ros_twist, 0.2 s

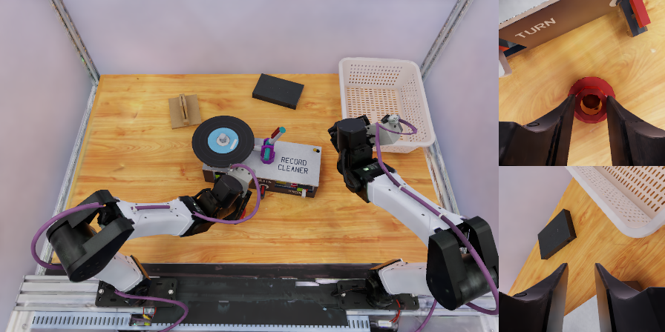R 396 -226 197, 89 -28 -35, -45 -56 -70, 27. L 237 58 36, 59 -40 -70, -55 -84 1, 32. Camera -171 17 974, 50 1 -87, 1 -100 0

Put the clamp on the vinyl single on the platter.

right_twist: {linear: {x: 0.000, y: 0.000, z: 0.000}, angular: {x: 0.00, y: 0.00, z: 0.00}}
right_gripper: {position: 0.028}
left_twist: {linear: {x: -0.008, y: 0.014, z: 0.012}, angular: {x: 0.06, y: 0.02, z: -0.02}}
left_gripper: {position: 0.000}
